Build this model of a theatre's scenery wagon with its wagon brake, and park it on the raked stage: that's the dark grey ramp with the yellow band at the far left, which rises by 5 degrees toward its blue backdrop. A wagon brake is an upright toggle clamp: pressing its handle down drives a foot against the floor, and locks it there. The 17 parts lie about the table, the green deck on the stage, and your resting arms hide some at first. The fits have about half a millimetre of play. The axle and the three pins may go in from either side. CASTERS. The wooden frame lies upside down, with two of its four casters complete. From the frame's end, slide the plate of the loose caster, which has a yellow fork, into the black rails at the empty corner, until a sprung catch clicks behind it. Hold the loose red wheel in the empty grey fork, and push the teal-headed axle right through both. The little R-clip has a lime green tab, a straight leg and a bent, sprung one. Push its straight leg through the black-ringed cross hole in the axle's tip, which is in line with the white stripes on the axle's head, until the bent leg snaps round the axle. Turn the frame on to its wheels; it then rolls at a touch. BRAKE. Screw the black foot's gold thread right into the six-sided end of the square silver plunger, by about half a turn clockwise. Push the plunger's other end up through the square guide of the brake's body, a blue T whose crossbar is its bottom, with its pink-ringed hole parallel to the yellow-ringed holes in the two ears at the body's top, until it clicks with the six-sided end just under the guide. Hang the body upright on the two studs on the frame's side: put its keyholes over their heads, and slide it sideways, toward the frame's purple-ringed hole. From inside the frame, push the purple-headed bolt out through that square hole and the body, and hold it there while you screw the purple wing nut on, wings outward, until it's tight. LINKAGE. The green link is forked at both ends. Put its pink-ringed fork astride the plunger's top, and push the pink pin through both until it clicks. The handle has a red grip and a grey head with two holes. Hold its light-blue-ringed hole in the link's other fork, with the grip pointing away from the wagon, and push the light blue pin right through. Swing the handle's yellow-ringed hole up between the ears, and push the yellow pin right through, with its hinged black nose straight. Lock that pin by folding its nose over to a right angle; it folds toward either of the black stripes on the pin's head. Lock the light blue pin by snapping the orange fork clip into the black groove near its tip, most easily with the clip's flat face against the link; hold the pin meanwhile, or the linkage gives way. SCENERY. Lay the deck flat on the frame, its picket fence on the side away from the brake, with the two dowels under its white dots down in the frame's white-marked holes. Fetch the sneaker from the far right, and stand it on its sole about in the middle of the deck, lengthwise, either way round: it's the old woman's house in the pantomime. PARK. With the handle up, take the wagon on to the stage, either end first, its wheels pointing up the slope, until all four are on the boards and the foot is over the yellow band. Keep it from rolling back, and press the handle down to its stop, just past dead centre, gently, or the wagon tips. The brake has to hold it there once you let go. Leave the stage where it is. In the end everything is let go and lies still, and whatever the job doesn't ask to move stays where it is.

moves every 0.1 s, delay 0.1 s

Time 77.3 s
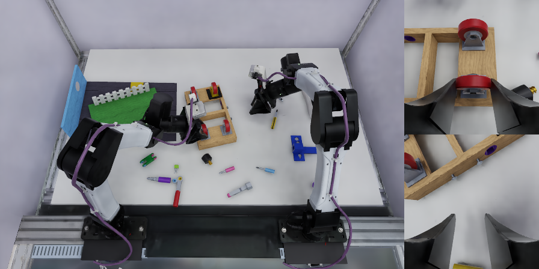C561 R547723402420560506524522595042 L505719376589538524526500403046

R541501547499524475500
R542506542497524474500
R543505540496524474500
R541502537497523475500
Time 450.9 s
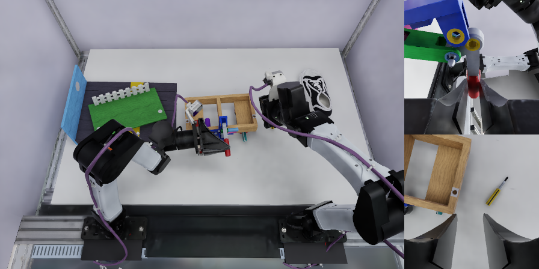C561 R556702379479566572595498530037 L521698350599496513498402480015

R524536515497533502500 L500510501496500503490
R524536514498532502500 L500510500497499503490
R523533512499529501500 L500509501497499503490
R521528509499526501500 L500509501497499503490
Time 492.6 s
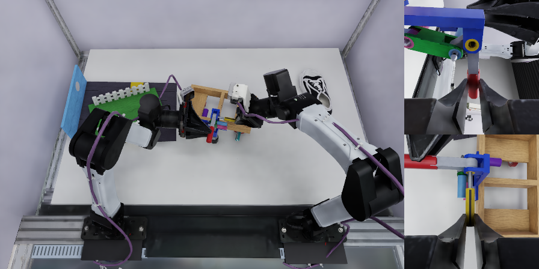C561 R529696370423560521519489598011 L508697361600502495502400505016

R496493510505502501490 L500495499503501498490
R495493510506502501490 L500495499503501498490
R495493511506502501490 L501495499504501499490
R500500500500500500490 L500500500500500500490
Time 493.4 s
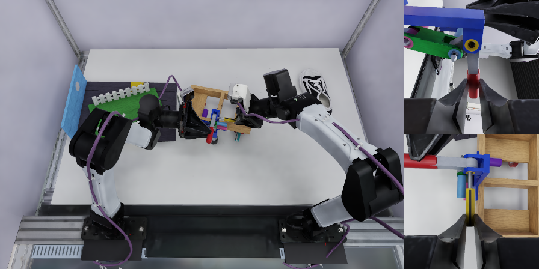C561 R528696370423560521518490598011 L508697361600501494502400506015

R500499501501501499490
R500498500502502498490
R500498500503503497490 L500501501
R500497500504503495490 L500501501
R501497499505504494490 L500502500
R501497499505504494490 L499502500
R501497499504504495490 L499502500
R501498500503504497490 L500502500
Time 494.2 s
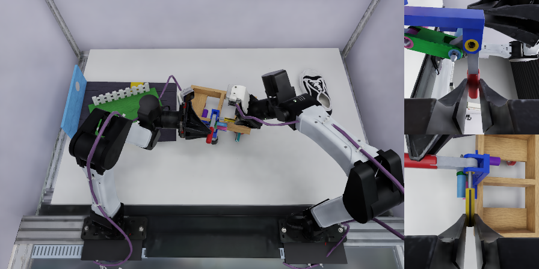C561 R528696369425562523519486597011 L508697361600501494501400506015

R501498500502503498490 L500502500
R501498500502503498490 L500502501
R501498501502503498490 L500502500
R501498501502502498490 L500502500
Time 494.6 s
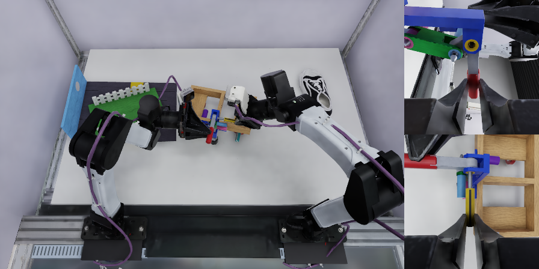C561 R528696369427563525520485597011 L508697361600501494501400505015

R502499501 L500502500
R502499501
R501499501
R501499501
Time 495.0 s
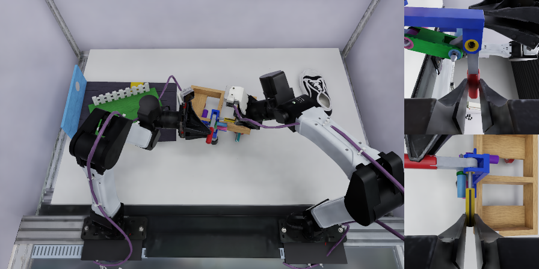C561 R528696369428564526521484597011 L508697361600501494501400505015

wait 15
R500499502
R499499502
R498499502
R498498502501500501490
R496498502
R495498503 L500501499
R494498503
R493498503
R492498503
R491498504
R489498504
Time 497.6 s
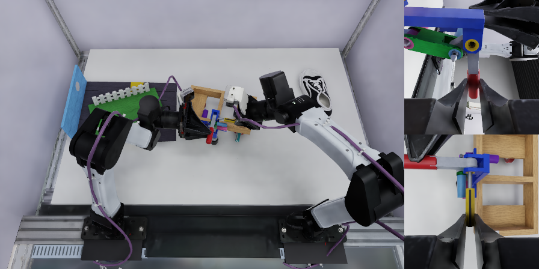C561 R528696369428564526521485597011 L508697360600501494501400505016

R488498505
R486498505
R500500500500500500490 L500500500500500500490
hold
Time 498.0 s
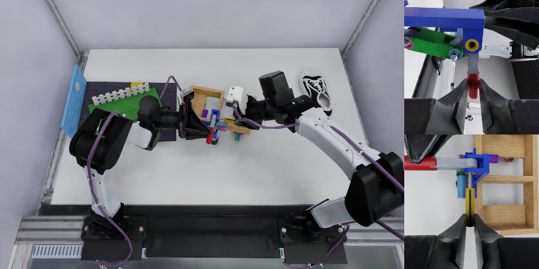C561 R528695369428564527522485596011 L508697361600501495501400504016

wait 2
L500498500496500501490
L500496500492500502490
L500495500488500503490
L500493501485500504490
L500492501483500504490
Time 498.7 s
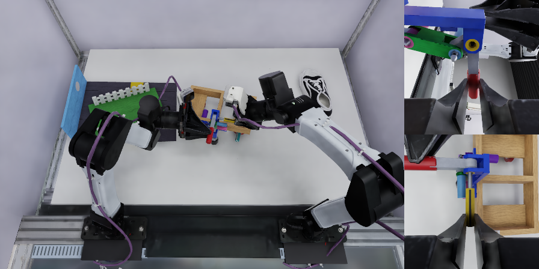C561 R528696369428564527522485596011 L508697360600501495502400507016

L500491502482500504490
L500492502485501504490
L500494503488501503490
L501495503491501502490
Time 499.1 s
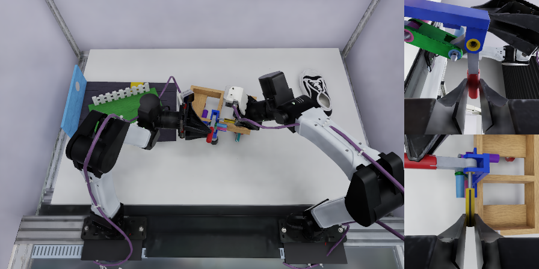C561 R528696368428565526522485596011 L508695360600504495504402518016

L501495503492500501490
L501495503493500501490
L501496503494500501490
L501496503495500501490
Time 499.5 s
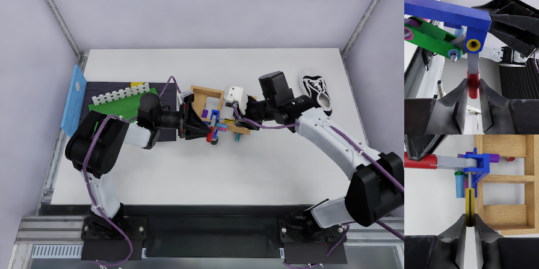C561 R528696368428565526522485596011 L508695360600504495505402521016

L501497502497500501490
L500498501
hold
hold
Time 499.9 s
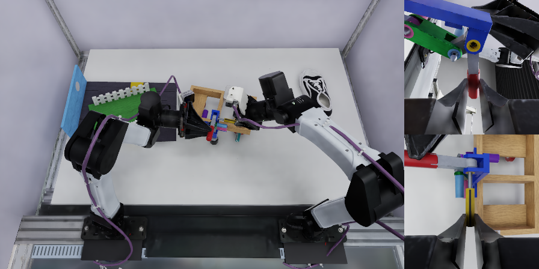C561 R528696368428565526522485596011 L508695360600505494506403525016

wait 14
R499499501
R498499501 L500500500503500499490
R498499501 L500500499504501499490
R497498501 L500501499505501498490
R497498501 L500501499506501498490
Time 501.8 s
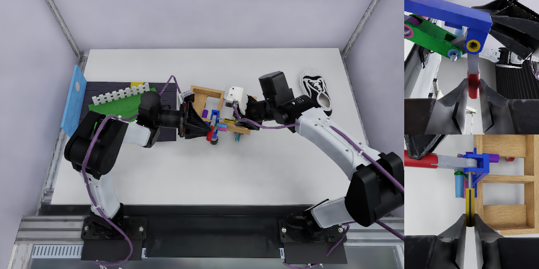C561 R528696368428565526522485596011 L508695361600505494506403524016

R497498501501500501490 L500501499506501498490
R497498500 L500502498506501498490
R497499500 L500502498506501498490
R497499500 L500502498506501498490
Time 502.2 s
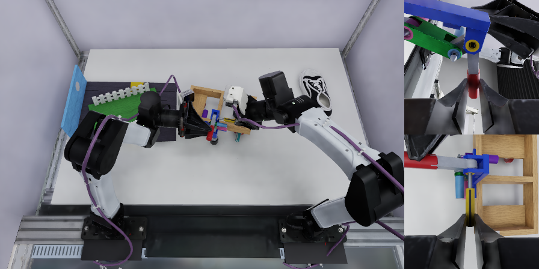C561 R528695369428564526522485596011 L508694361600504494506403523016

R496499500 L500503498506501498490
R495499501 L500502498505501498490
R494499501 L500502499504501499490
R494499501
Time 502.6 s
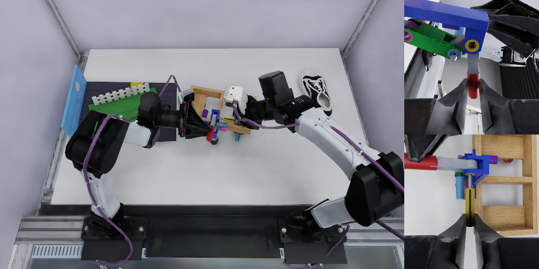C561 R528695369428564527522484596011 L508695361600503495504402519016

R494499501
R494499501
R493499501
R495499501
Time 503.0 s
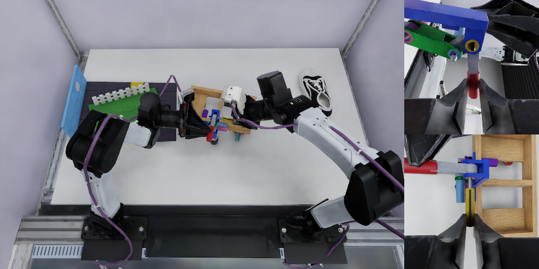C561 R526696369427563527521484596011 L508695361600503494504402517016

R496498500
R498498500
R499498500
R499498500
R499498500
R499498500
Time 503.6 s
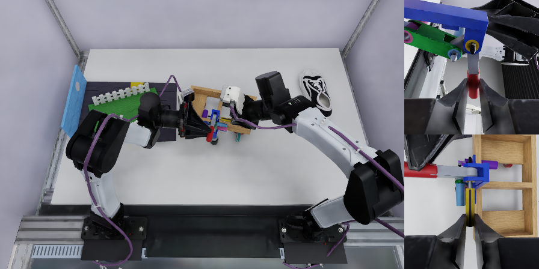C561 R526696369427563527521484596011 L508695361600503494504402517016

hold
hold
hold
hold
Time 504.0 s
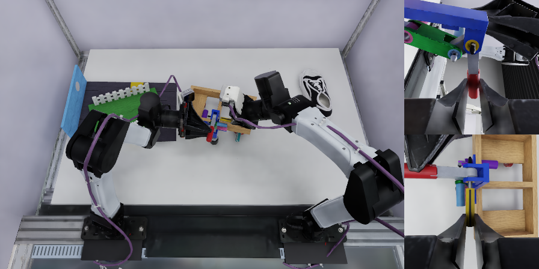C561 R525695369428564527522484596011 L508695361600503494504402517016

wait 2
R499499500
R498499500
R497499501
R497499501
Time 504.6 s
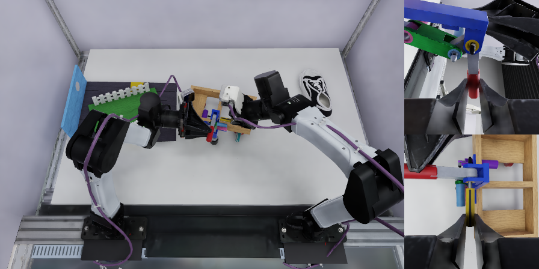C561 R525695369428564527522484596012 L508695361600503494504402517016

R496499501
R496498501
R496498501
R496498502
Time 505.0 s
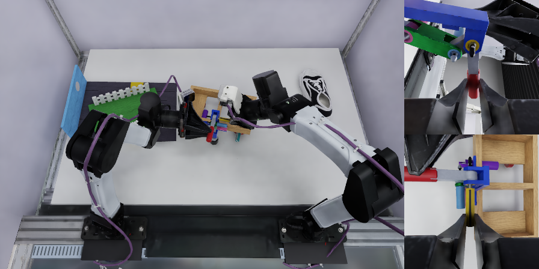C561 R524696369428564526522485596012 L508695360600503494504402517016

R496498502
R496498502
R497498502
R498498501
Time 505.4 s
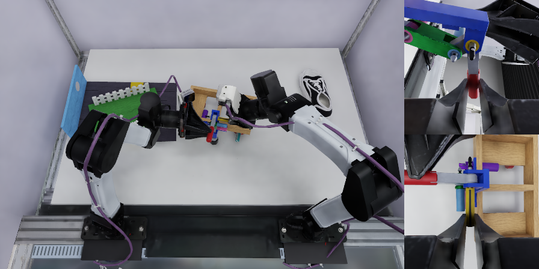C561 R523696370428565526522485596012 L508695360600503494504402517016

R498498501
R499498501
R499498501
R499498501
R499498501
R499498501
R499499501
R499499501
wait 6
L500498500496500501490
L500496500492500502490
R499499501500498501490 L501494500488499503490
R499499501500496501490 L502492501484497503490
R499499502500494501490 L503491501481494504490
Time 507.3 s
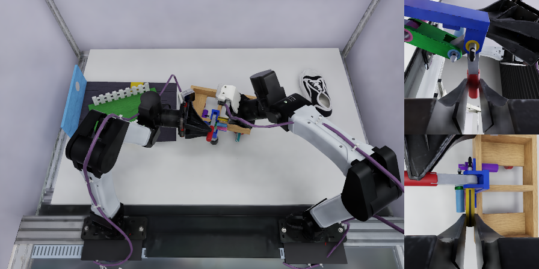C561 R523695370428564527522484596012 L508695361600504493505402521016

R500499503500491501490 L504491501479492504490
R500499503500489501490 L505491501480490504490
R500499503499488500490 L506492501480488503490
R500500500498487499490 L506494498481488502490
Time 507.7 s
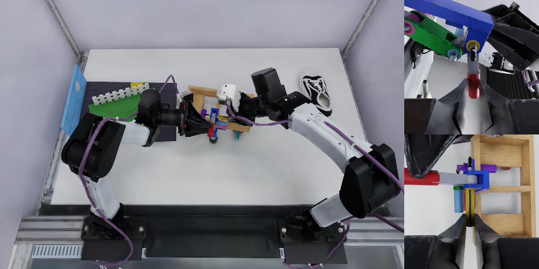C561 R523695372426563525517482597012 L508692362600506499506407536016

R501501498497486499490 L506495497482488502490
R501502498497486499490 L507497496484489501490
R501502497497486500490 L507497496485489501490
R501502496497488500490 L506499495488491500490
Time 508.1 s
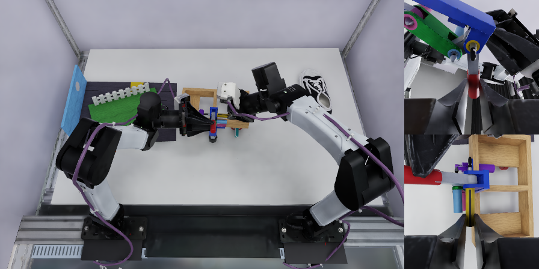C561 R523695374425563518507481598011 L509691363599508509503411546016

R501502495496490500490 L504500494491493500490
R500502493496495500490 L502501494493498500490
R500502492495499500490 L501501493494502500490
R500501492495500500490 L500501493495503500490
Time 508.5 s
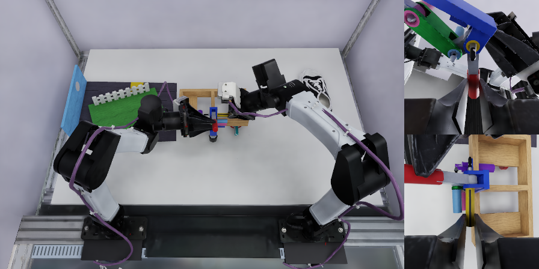C561 R523695374424564514501480598011 L510690363599509515500414551016

R501501492495500500490 L500500493495502500490
R501502492495500500490 L501501493495502500490
R500502492495500500490 L501501493495502500490
R500501492495500500490 L500501494495502500490
R500501492495500500490 L500501494495502500490
R500501492495500500490 L500501494496502500490
R500501493496499500490 L501501494497502500490
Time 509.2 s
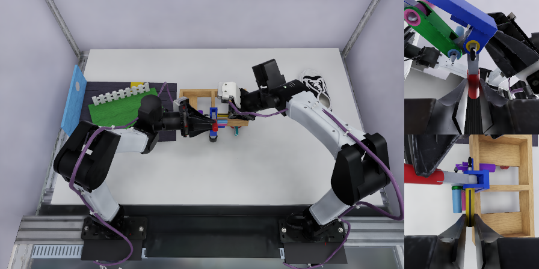C561 R523695374424564513502482598011 L510690363599509514500416554016

R500500495 L500501495
R499499496 L500500496
R499499497 L499500497
R499498498 L499500498
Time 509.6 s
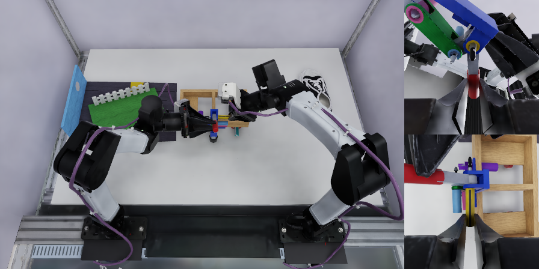C561 R523696373424564512502484599011 L511690362599509513501417556016

R499498499
R499498499
hold
hold
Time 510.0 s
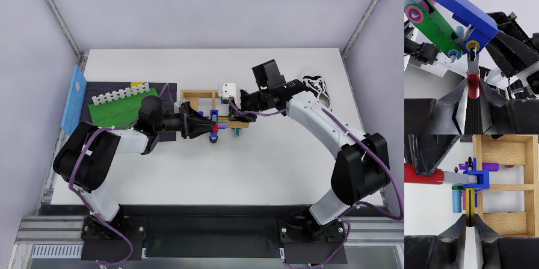C561 R523696372425565511502485599011 L511690362599509512501417556016

hold
R499499501
R499499501
R499499501
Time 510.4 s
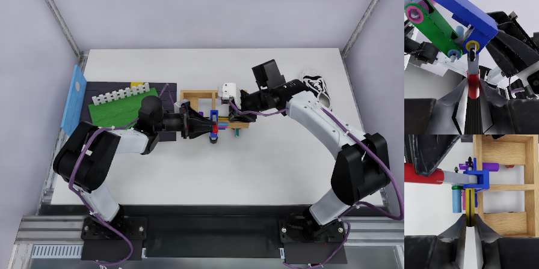C561 R523695372425565511501485599011 L511690362599509512501417556016

R499499501
R499499501
R499499502 L500500501
R499500502 L499500500
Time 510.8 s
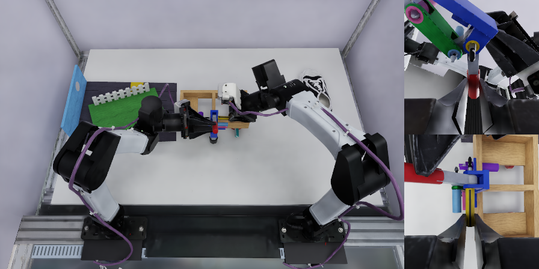C561 R523695372424565511501485599011 L511690362599509512501417555016

R500501502 L499500500500500500520
R500501502 L499499500500500500520
R500501503 L500499501499500500518
R502501504
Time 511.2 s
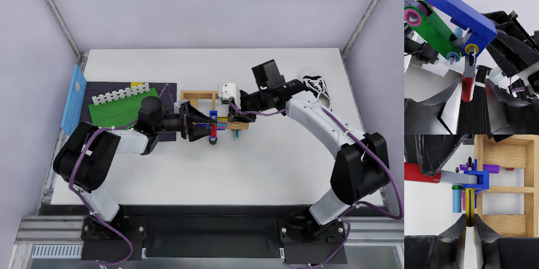C561 R523695372423564509500486599011 L510691361599509512501416555034

R503501505502502499490
R504501506502503499490
R505501506502503498490 L493498500
R505501506502503498490 L486496499
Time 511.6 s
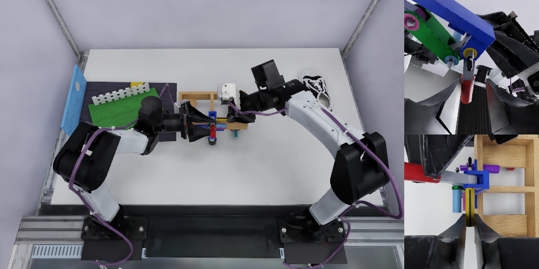C561 R522696371423563508499487599011 L510690361599509512501416555035

R504501506502503498490 L478495498
R504501506502503499490 L472497498
R504501505502502498490 L475506504505501503500
R505502504502502498490 L481513509512502505500
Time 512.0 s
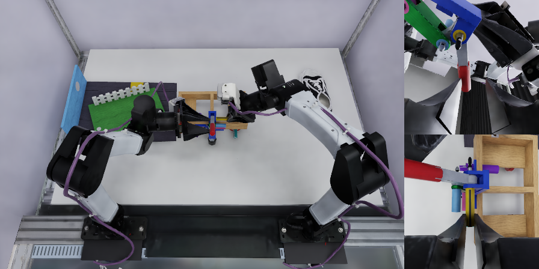C561 R522695371423563508499486599011 L505687361599507512499415552035

R504502504502502498490 L488519512518502507500
R504502504502502498490 L491520516522503507500
R504502504501502498490 L493521521525502507500
R504502503 L493524523525502507500
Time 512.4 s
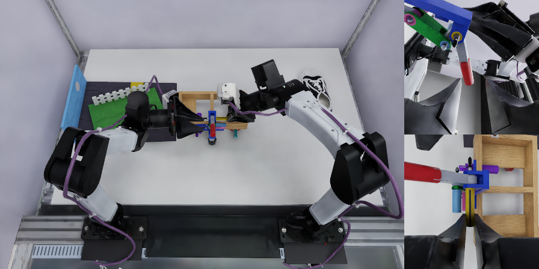C561 R522695372423563508499486599011 L501689364599509513504406535035

R504502502 L493525523525502507500
R502502501 L493524522525502507500
R502502501 L493522521525502507500
R502502500 L493521519522502507500
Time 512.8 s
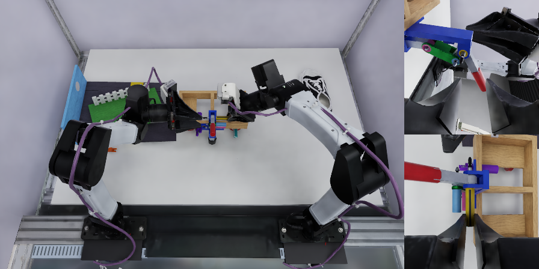C561 R522695372423563509500485599011 L500693370598511514510401509035

R502502500 L494519517518502506500
R502501499 L497517515514502505466
R502501499 L499517513511501504466
R501501499 L499514510506501503478
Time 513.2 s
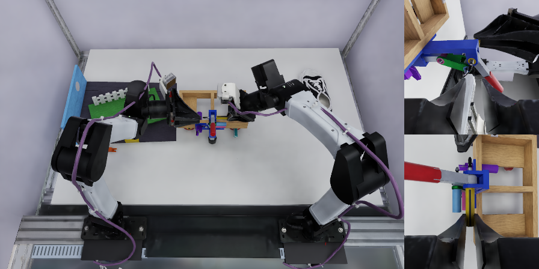C561 R522695372423563510500485599011 L499696373598513516515402488011

R501501499 L499511508503500502500
R501501499 L500509507
R501501499 L501507507
R501501499 L503507507
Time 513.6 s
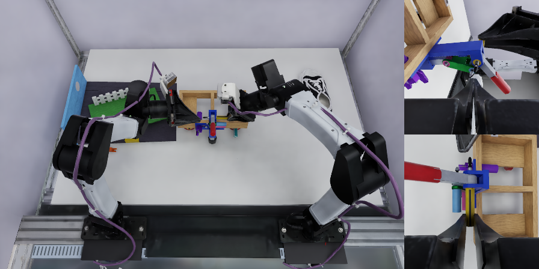C561 R522695372423563510500484599011 L499697374598513516516403482000

L505507507
L507507507
L507506508
L506505508
L503505509
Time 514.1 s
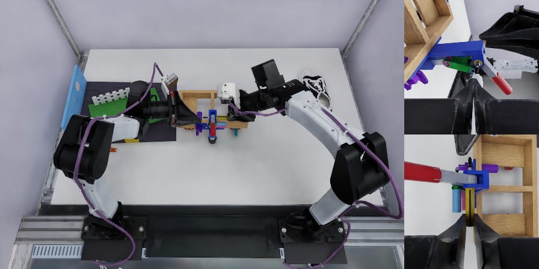C561 R522695372423563510500484599011 L500698374598514515516403483000

L502505510
L502505510
L502505509
L501505508
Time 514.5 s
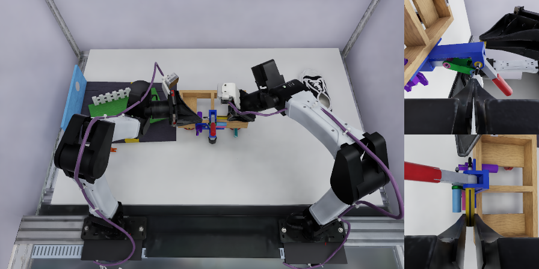C561 R522695372423564510500484599011 L500698375598514515516403483000

L501503504
L500500502
hold
hold
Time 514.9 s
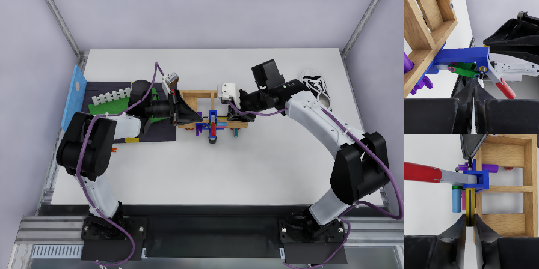C561 R522695372424564510500484599011 L500699376598514517517403483000

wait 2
L503500500499501500500
L506500500
L508500500498502500500
L510502499
L507500499
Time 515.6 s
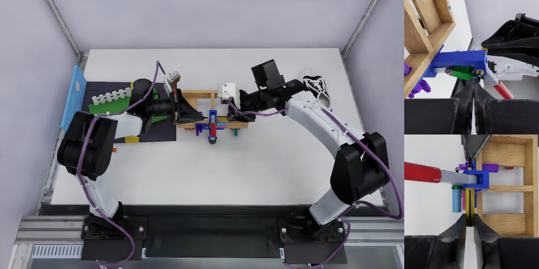C561 R523695372424564510500485599011 L502699376598514516517403483000

L504498499
L501496498
L501495498
L501494497
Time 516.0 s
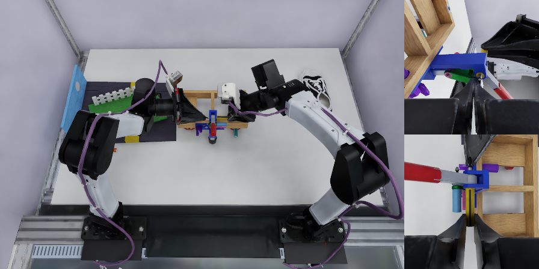C561 R523696372424564510500485599011 L503699377598514515517403483000

L501493497
L501491497
L501490496
L501489496
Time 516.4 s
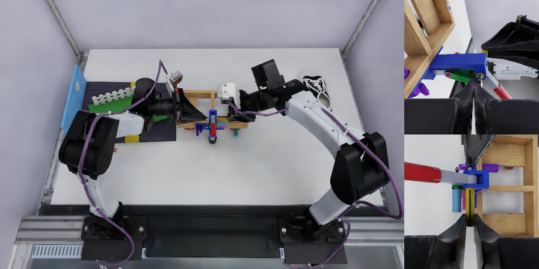C561 R523696372424564510500485599011 L503699377598515515517403485000

L501487495
L500486495
L500484495
L500484495
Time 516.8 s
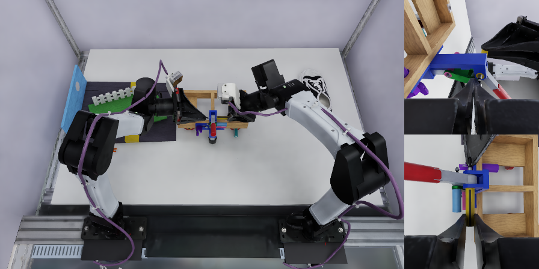C561 R523696372424564510500485599011 L503698377598515515518403486000

L501484495
L501486495
L502487495
L503487496
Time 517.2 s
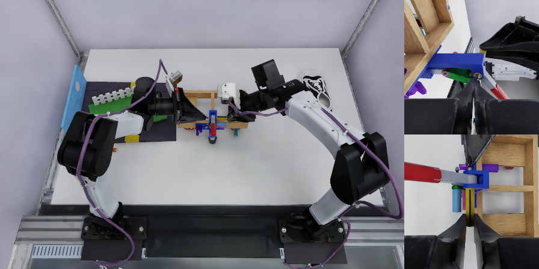C561 R523696372424564510500485599011 L503698376598516515518403486000

L504487496
L505487496
L505488496
L505488496
